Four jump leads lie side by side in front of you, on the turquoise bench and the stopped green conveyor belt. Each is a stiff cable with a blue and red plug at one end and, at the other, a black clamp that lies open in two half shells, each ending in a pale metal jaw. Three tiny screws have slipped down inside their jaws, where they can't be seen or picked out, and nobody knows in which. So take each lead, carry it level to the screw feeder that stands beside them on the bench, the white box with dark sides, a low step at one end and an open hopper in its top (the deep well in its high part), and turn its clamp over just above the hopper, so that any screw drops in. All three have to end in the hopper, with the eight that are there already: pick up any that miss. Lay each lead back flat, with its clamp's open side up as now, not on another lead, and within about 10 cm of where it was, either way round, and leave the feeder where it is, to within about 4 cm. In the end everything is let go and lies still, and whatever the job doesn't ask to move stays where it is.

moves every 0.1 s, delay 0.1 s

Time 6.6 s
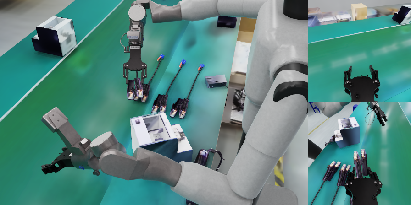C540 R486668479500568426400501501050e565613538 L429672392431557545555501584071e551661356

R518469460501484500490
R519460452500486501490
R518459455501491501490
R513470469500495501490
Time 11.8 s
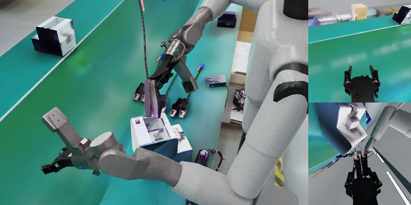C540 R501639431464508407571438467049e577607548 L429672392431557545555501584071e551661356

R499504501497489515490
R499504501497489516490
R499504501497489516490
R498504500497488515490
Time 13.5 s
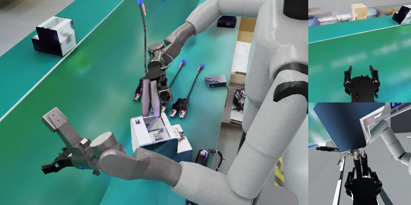C540 R500640432484488402591459491049e569616541 L429672392431557545555501584071e551661356

R500502506497509482490
R499503509497509482490
R498503511497509482490
R496503514497508482490
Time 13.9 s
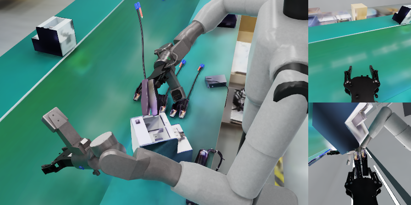C540 R499641435468490406575436482049e576616545 L429672392431557545555501584071e551661356

R495502516497508482490
R493501519497508482490
R493501520497507482490
R490501522497507482490
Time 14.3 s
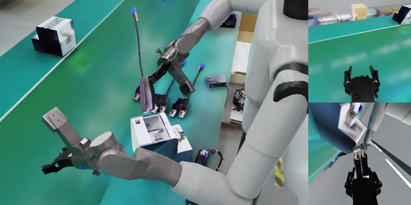C540 R496642442456496410552417478049e582614549 L429672392431557545555501584071e551661356

R489501524498507482490e517497508
R489501526498508482490e517496508
R489500527497508483490
R491501526498508483490
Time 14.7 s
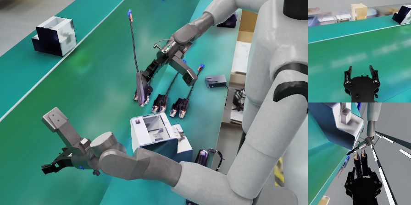C540 R492644452447506416525406477049e588612552 L429672392431557545555501584071e551661356

R489500527498509483490
R490500528497509483490
R490500529497509483490
R490501529497509484490
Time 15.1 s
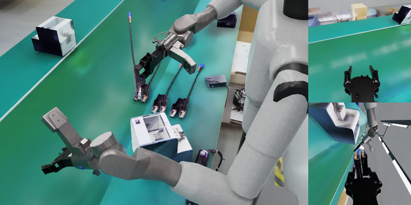C540 R488645463439518423496402480049e593609554 L429672392431557545555501584071e551661356

R489501529497509484490
R490504529497509483490
R489504530497509484490
R489506530496510484490e506500501
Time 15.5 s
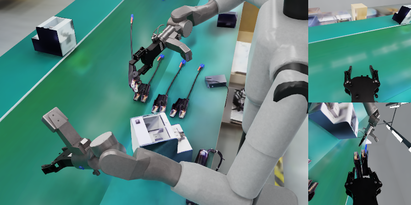C540 R484647474436531429469406487049e596606555 L429672392431557545555501584071e551661356

R489507530495510484490e505501501
R490509529495510484490
R490511529495510484490
R490511528495509484490
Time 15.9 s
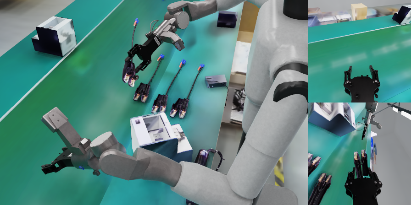C540 R481652485436541435446416500049e596606555 L429672392431557545555501584071e551661356

R490513528494509483490
R490514526494509484490
R490515525494508484490
R491517523494508483490
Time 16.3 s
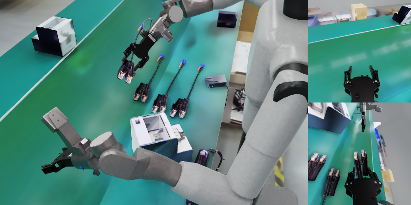C540 R478658495440552439427433515049e593606555 L429672392431557545555501584071e551661356

R491518523494508483490
R492520521494507483490
R492522520495506482490e482510492
R493524517495506482490e479511490
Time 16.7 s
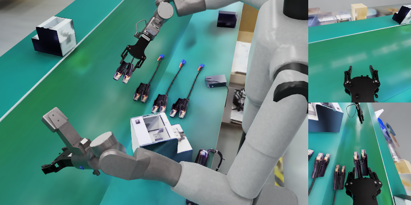C540 R476666504449562440414456527049e587607552 L429672392431557545555501584071e551661356

R493524514493506483490
R495528512493505482490
R495531511493504481490
R496533507493503481490
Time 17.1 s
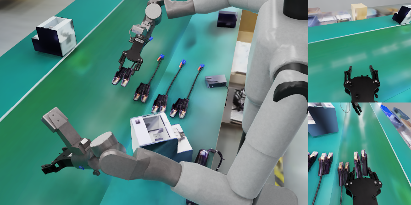C540 R474677509462567436408483536049e577612547 L429672392431557545555501584071e551661356

R496533505493502482490
R497522503496501489490
R497519501499501497490
R499518500
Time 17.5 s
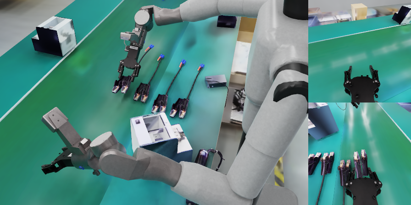C540 R473686510472568432408500538049e566616538 L429672392431557545555501584071e551661356

R501520500
R500516500
R501513500
R501510499
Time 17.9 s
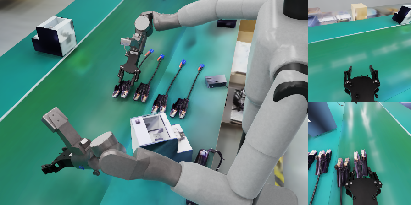C540 R473692510472568432408500538049e564619535 L429672392431557545555501584071e551661356

R501509500
R500508500
R500508500
R500507499
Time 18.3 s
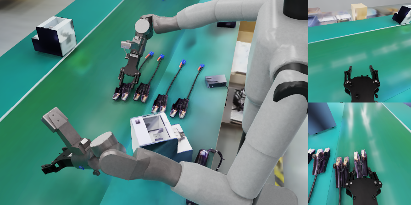C540 R473696510472568432408500538049e562621533 L429672392431557545555501584071e551661356

R501505499500500500517
R501503500500500500517
R500502500500500500515
hold
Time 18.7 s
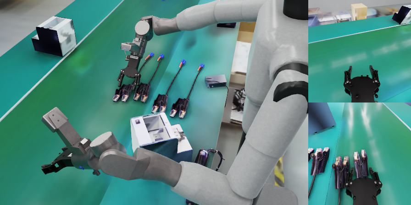C540 R473697510472568432408500538064e562621532 L429672392431557545555501584071e551661356

hold
hold
hold
R503484501
R505467501
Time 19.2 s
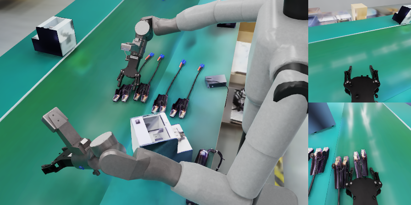C540 R474696509473568432408501538065e564620534 L429672392431557545555501584071e551661356

R516463508498499502505
R528470510495497503505
R533474512492497503500
R532473510491496503500
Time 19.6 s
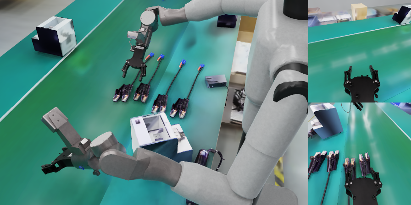C540 R483682511473562426406501535069e574615544 L429672392431557545555501584071e551661356

R523481508495497502500
R513489506
R505494502
R501497502
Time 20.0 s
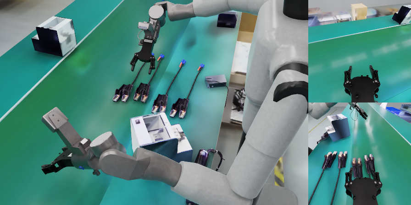C540 R489677513475558423405501532069e581614548 L429672392431557545555501584071e551661356

R499498501
hold
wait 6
R505513494499499501500
R510525489
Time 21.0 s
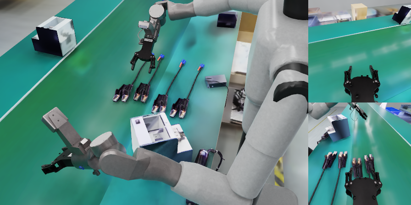C540 R489678513474557422405499532069e581615548 L429672392431557545555501584071e551661356

R513529487499499499500
R509527493
R503525498
R501522498
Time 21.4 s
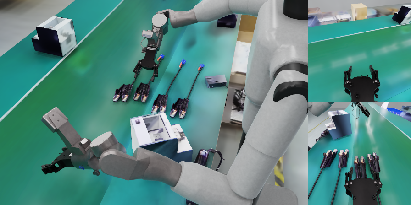C540 R492687511474556422405500531069e581618547 L429672392431557545555501584071e551661356

R501518498
R501515498
R501513498
R501511498
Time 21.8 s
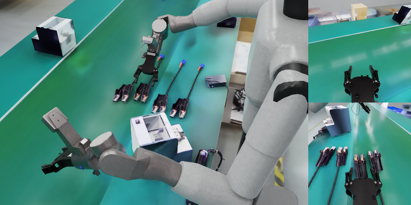C540 R492693510475557422405500531069e579621545 L429672392431557545555501584071e551661356

R501510499
R501510499e493499496
R501510498e492499496
R500508499
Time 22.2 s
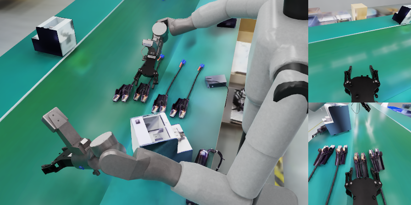C540 R493696510475557422405501531069e578621544 L429672392431557545555501584071e551661356

R499503499500499501460
R500502499500499500460
R501502499500500500460
R501502498500500500460
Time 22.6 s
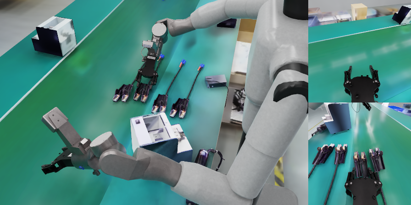C540 R492696510475556421405500531051e577621544 L429672392431557545555501584071e551661356

R501502498500500500460
R501502499500500500460
R501502499
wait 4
R500487496
R500472493
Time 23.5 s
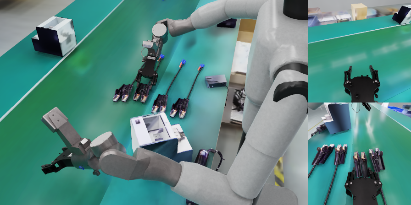C540 R493696509475557421405501531051e578620545 L429672392431557545555501584071e551661356

R498456481500495501490
R498449470500492501490
R499452457500487501490
R500459453500483501490
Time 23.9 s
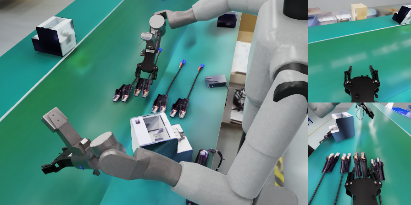C540 R493679498484557420402502521051e578614547 L429672392431557545555501584071e551661356

R500463448500481501490
R500464446500481501490
R500462447500483501490
R500461449500484502490
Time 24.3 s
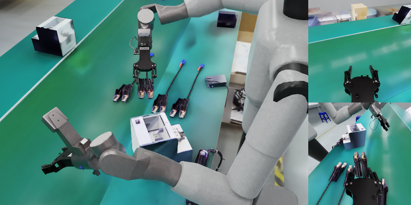C540 R495666478505557418400503496051e569609543 L429672392431557545555501584071e551661356

R500458452499488502490
R499456453499492501490
R500466467500496501490e487478493
R500478481e493480497
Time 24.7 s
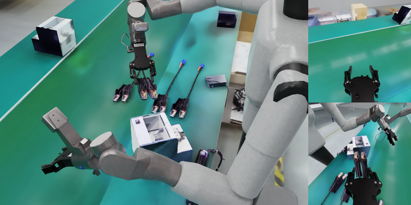C540 R495651460514556419401502483051e562604538 L429672392431557545555501584071e551661356

R499492495
R499496498
R499497499
R499497499
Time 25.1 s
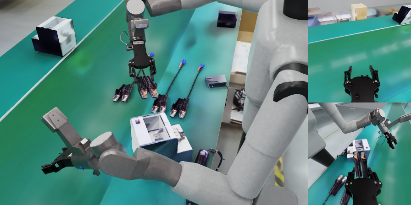C540 R495650459514557419401501483051e561601538 L429672392431557545555501584071e551661356

R499497499
R499497499
R500498499
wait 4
R501499491499500504490
R502499482498500508490
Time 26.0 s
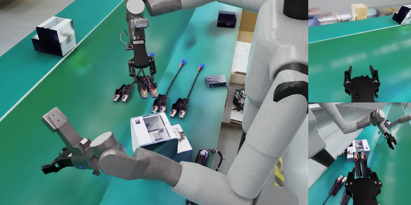C540 R494649457513557419401499484051e562601538 L429672392431557545555501584071e551661356

R505498473497499514490
R506499468497499517490
R507499477498499511490
R507499479498499512490
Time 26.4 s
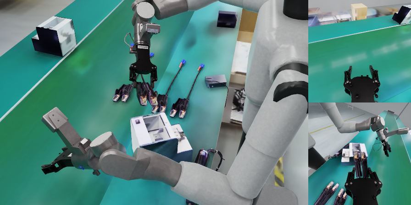C540 R496649446502556417403480484051e564602541 L429672392431557545555501584071e551661356

R503499476497500518490
R508498474496498519490
R508498479496498518490
R506498486498499519490
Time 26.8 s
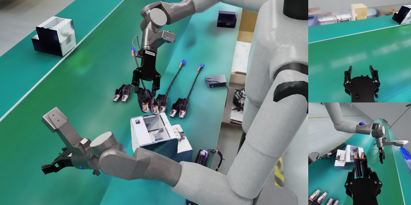C540 R496648437488551415413453485051e568603543 L429672392431557545555501584071e551661356

R506498491500499520490
R506497496502499519490
R505497499504499518490
R504495500505498518490
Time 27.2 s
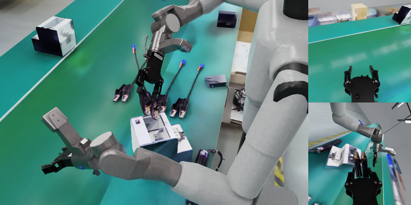C540 R497646434474548416430431482051e572604546 L429672392431557545555501584071e551661356

R504494499505497519490
R503494499506497519490
R503494499507497518490
R503493498507496517490e506503503
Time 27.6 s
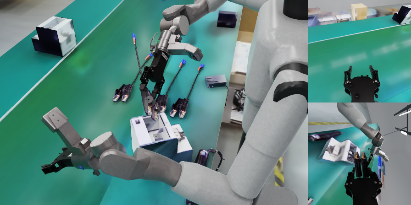C540 R498644434464547419452416473051e574603548 L429672392431557545555501584071e551661356

R503493498507495518490e505504502
R503494498507495517490
R503494498507495517490
R502494498507494517490
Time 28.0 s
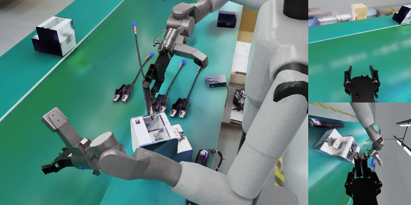C540 R499641433458545421478411461051e576603548 L429672392431557545555501584071e551661356

R503495498508493517490
R503495498507492517490
R503496498506492517490
R502498499506491517490
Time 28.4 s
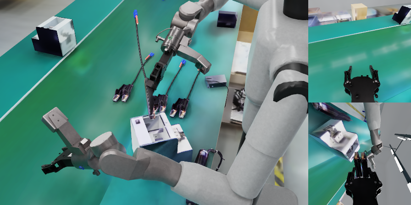C540 R499639432455542421505413451051e576602549 L429672392431557545555501584071e551661356

R503498498505490516490e502506501
R500499500503490516490e503508501
R500499501501490516490
R500502502500490515490
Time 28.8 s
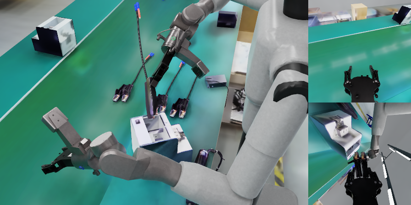C540 R500637431459535416535421450051e577604549 L429672392431557545555501584071e551661356

R500505503499490515490
R499506503498489515490
R499506503498489515490
R498507503498489515490
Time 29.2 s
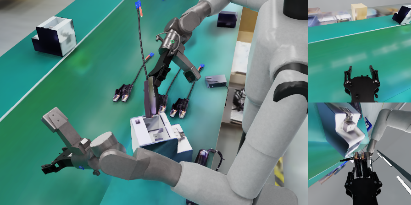C540 R500637432467523409560431460051e577606548 L429672392431557545555501584071e551661356

R499507502498489515490
R498507502498490515490
R499506501497489515490
R499506501497489514490
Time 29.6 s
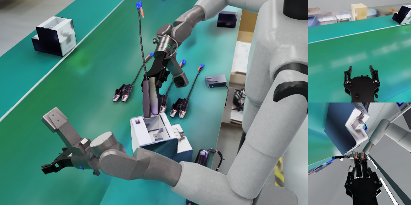C540 R501638432478513403581446475050e573609546 L429672392431557545555501584071e551661356

R498506501498489514490
R498506501498489515490
R497506501498489516490e486513486
R498506500498489515490e485513484
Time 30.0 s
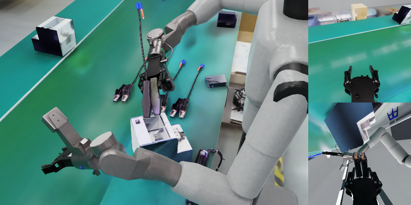C540 R501640433494507400594466492050e568612541 L429672392431557545555501584071e551661356

R496503500497489515490
R497502500498494509490
R497502499
hold
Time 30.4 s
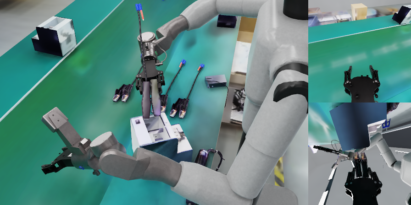C540 R500640433502503400598479502050e564614537 L429672392431557545555501584071e551661356

hold
hold
R499501500499503496490
R500501500498505491490
R501501502497508486490
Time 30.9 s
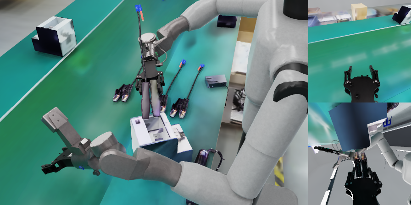C540 R500641432499502400596473498050e566615538 L429672392431557545555501584071e551661356

R501501503497510484490
R502502504497510483490
R502502505497509482490
R501502507497509482490
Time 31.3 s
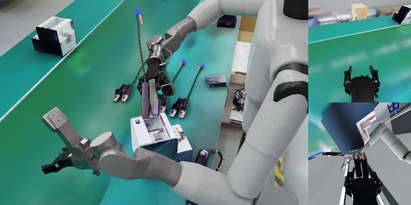C540 R499641433484499401585450487050e572616542 L429672392431557545555501584071e551661356

R500502510497509483490
R500502513497508482490
R499501515497508482490
R497501518497508482490
